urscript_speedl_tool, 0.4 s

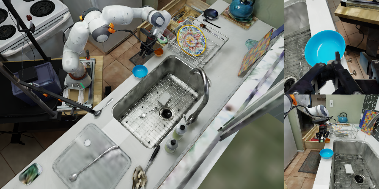R 4 1128 903, -52 64 -57, -52 29 80, 40. Camera 1230, 0 89 45, 100 0 0

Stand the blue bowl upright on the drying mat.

speedl(in_tool([-0.018, 0.002, 0.139, 0.00, 0.00, 0.00]), a=5)
rq_move(140)
